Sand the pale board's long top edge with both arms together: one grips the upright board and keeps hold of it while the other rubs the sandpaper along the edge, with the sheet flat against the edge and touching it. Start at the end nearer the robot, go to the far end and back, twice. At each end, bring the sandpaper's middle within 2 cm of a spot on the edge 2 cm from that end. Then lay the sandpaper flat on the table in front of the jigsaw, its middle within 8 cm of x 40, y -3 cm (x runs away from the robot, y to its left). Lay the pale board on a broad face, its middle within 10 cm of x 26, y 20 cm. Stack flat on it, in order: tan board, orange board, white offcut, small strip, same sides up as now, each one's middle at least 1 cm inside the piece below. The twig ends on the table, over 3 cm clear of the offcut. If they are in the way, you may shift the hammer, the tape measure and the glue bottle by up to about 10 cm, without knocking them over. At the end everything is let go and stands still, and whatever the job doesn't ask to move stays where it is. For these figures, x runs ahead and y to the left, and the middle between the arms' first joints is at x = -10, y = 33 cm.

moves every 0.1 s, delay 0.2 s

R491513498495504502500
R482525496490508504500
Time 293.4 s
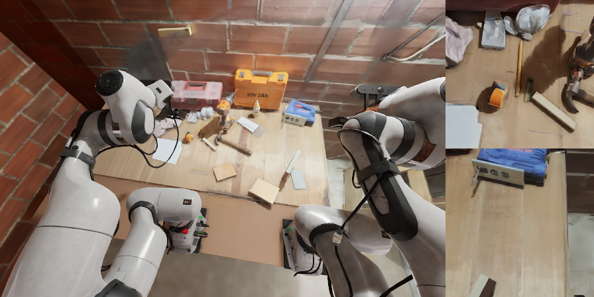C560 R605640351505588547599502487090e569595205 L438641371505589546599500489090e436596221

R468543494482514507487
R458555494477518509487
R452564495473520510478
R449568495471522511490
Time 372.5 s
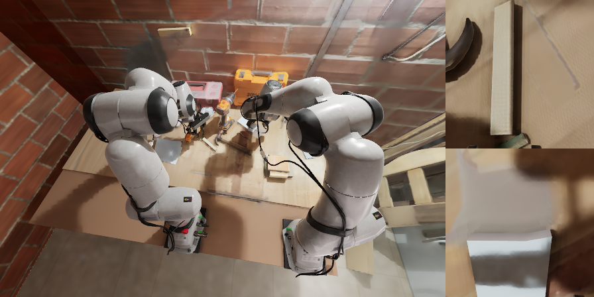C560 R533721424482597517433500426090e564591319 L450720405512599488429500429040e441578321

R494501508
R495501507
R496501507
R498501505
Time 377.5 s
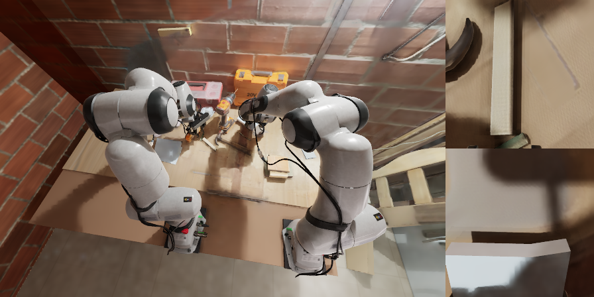C560 R529730429479596518434499425068e563598325 L450720405512599488429500429040e441578321

R500503497
R500504500
R500503502
R501501504
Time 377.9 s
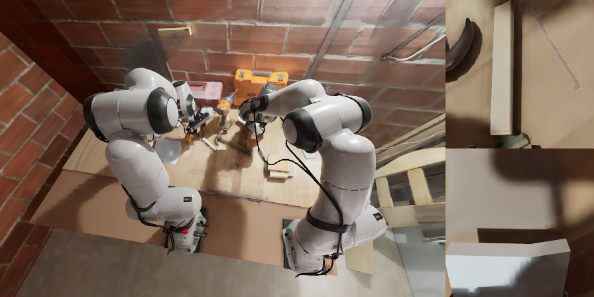C560 R529728427480597517434499425068e563596324 L450720405512599488429500429040e441578321

R501501504
R500501504
R499501504
R499501504
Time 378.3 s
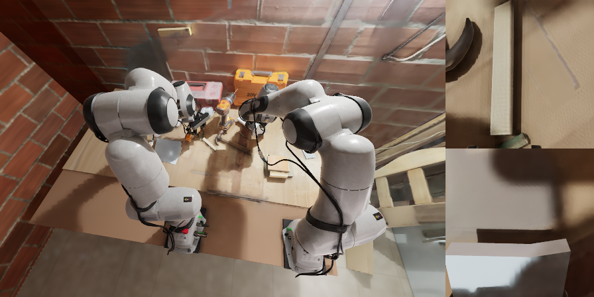C560 R529728427480597516434499425068e563596324 L450720405512599488429500429040e441578321

R499501503
R499501503
R499502502
R499502502
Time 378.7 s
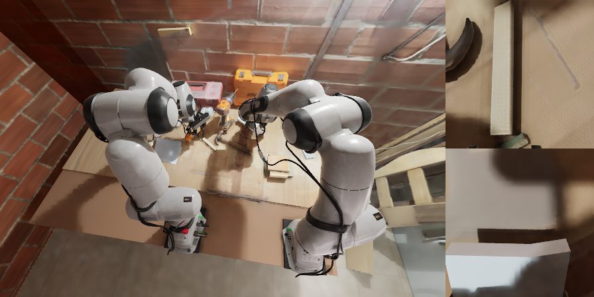C560 R529728427481597517433500425068e563596323 L450720405512599488429500429040e441578321

R507497492500497500490
R516493482500495500490
R529487466500490500490
R540481451500487500490
R546475436500484501490
R547471426500483502490
R544470419500482502490
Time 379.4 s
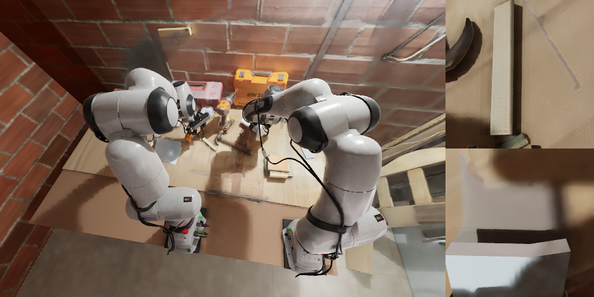C560 R537728422481597516439501421068e567592321 L450720405512599488429500429040e441578321

R541472416500482502490
R536474413500481502490
R532475411500481502490
R527476410500481502490
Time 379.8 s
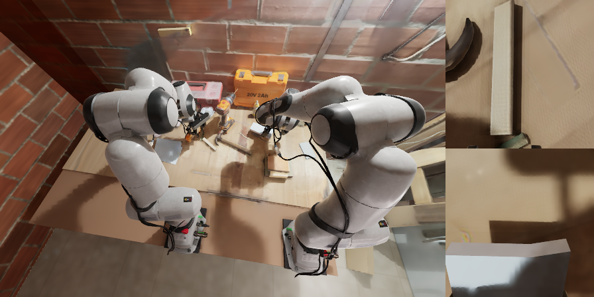C560 R551722404479597512453501412068e575582309 L450720405512599488429500429040e441578321

R524475409500482502490
R520477409500482502490
R517478409501482502490
R513484416501484503490
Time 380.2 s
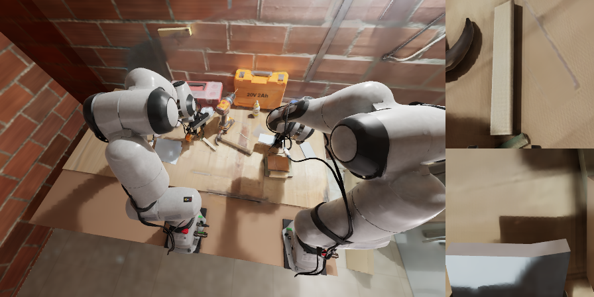C560 R561718382477597507469500405068e578574293 L450720405512599488429500429040e441578321

R511490423502485503490
R507499440502489503490
R504507455502492503490
R500510472502495503490
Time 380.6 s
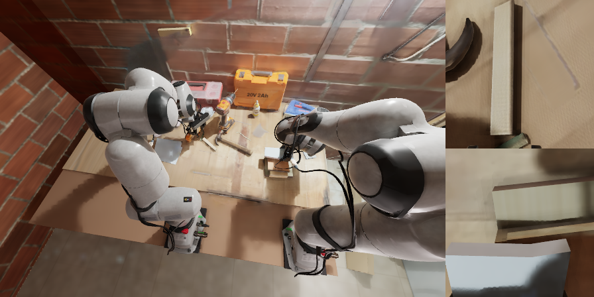C560 R567716361477597502484499401068e578569277 L450720405512599488429500429040e441578321

R498511486502496502490
R497506493502497502490
R496504497502498502490
R496503498502498502490
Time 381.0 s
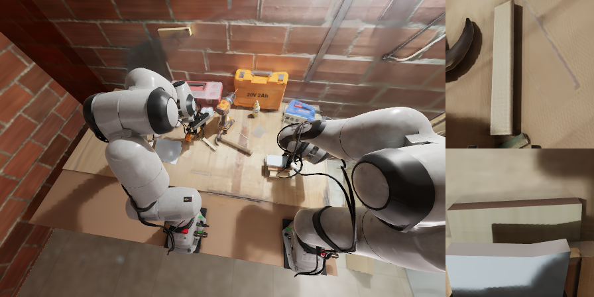C560 R569719352476597501489499401068e578569273 L450720405512599488429500429040e441578321

R497502498502499502490
R497502497501499502520
R497502497501499502520
R498502497501498502520
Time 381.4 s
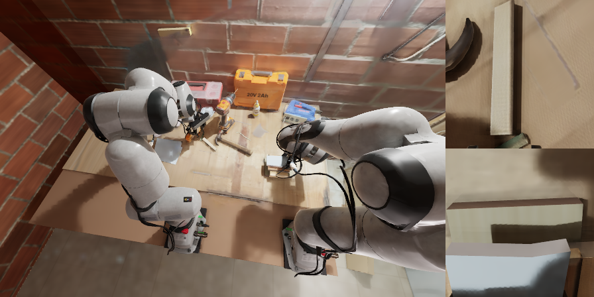C560 R568720352476597502489499401068e578569273 L450720405512599488429500429040e441578321

R498501498501498501514
hold
hold
hold
